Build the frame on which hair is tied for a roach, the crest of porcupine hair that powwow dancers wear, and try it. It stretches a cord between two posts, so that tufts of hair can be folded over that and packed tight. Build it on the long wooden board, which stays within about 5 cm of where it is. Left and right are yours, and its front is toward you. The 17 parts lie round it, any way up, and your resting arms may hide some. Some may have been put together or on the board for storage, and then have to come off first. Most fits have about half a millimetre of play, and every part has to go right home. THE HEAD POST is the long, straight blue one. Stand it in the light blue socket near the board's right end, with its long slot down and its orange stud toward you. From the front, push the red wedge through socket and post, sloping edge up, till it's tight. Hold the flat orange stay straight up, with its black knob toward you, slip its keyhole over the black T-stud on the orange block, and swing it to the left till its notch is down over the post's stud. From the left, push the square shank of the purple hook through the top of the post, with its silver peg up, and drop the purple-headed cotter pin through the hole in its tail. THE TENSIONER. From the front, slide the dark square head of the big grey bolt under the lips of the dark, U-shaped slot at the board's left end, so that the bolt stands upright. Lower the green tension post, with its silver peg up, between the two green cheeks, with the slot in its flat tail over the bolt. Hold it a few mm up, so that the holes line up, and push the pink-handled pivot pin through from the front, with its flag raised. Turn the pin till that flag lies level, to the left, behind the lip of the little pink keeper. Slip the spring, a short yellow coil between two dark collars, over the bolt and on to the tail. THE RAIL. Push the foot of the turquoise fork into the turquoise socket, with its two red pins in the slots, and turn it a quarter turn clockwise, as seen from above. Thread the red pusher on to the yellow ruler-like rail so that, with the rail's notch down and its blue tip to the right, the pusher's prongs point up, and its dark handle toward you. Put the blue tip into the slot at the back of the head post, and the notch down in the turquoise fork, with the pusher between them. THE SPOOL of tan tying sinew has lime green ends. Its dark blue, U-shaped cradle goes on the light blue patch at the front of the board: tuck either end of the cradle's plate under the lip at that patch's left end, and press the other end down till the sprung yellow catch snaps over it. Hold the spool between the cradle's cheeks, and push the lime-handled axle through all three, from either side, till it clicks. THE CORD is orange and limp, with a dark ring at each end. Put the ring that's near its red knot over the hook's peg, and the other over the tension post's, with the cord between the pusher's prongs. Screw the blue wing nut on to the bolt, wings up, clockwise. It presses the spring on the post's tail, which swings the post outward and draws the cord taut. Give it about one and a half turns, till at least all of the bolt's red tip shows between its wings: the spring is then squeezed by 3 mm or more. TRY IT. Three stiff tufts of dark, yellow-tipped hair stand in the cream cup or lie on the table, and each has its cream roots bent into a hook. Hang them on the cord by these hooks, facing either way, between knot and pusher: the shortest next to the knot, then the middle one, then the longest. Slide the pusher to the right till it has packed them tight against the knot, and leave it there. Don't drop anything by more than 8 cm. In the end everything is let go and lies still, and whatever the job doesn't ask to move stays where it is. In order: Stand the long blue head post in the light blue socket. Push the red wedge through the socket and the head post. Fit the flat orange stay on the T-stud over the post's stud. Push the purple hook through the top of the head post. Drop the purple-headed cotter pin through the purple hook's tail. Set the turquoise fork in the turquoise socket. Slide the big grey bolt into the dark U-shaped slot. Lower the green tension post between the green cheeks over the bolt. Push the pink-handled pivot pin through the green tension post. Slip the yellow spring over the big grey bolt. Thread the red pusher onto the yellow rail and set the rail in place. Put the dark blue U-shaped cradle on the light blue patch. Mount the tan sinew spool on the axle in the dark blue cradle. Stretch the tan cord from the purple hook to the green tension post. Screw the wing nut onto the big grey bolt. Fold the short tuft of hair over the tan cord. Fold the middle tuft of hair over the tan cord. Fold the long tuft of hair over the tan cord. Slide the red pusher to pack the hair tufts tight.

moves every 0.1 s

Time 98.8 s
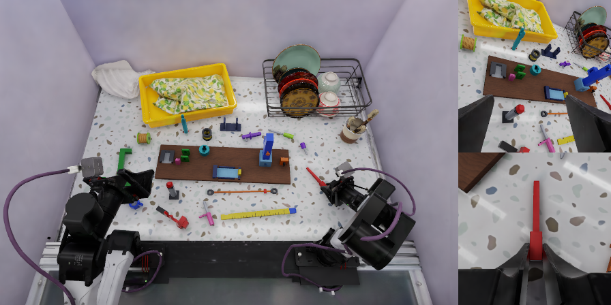C562 R586739346453545576584497553014 L441679333520519596588453491086

R494484490490502505490
R495476494485505502490
R493472499482506501490
R487463503481507498490
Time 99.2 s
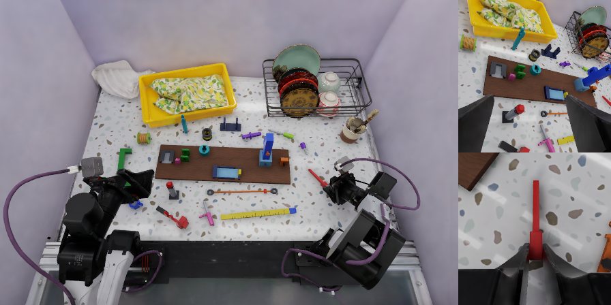C562 R587735344458556572586499551014 L441679333520519596588453491086

R484458503480510497490
R479454496482514495490
R476452489483516494490
R475457479486519494490
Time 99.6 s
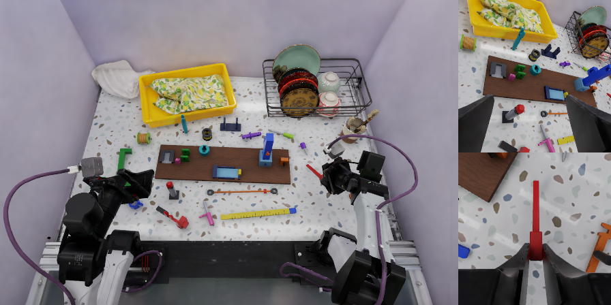C562 R580721344471572563589496546014 L441679333520519596588453491086

R477461474488521494490
R480468470491524495490
R483472469494525495490
R484475475499527497490
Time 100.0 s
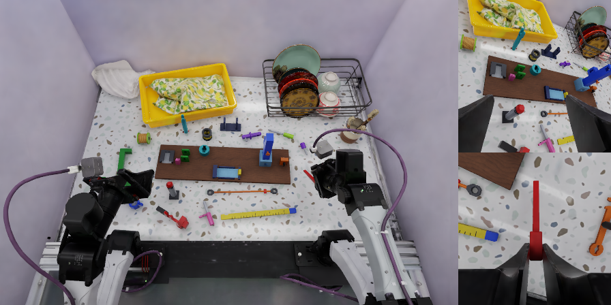C562 R572712335487580559593489536014 L441679333520519596588453491086

R484476482504528499490
R477479495511529503490
R470480507517529507490
R462484517521527511490
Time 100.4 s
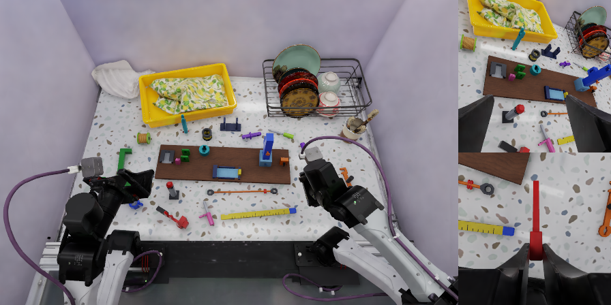C562 R564709329499577564596482523014 L441679333520519596588453491086

R458488523522525514490
R457489527522522517490
R454494527522518519490
R451501524521515520490
